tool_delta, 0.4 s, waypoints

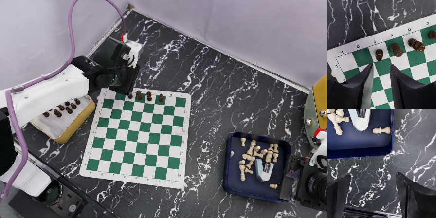R 321 611 45, 8 95 31, 97 0 -26, 69. L -124 682 381, 25 84 49, 91 -2 -42, 26. Camera 768, -1 92 40, 100 1 0

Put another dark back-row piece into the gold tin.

R500500500500500500501 L499497508505500498499
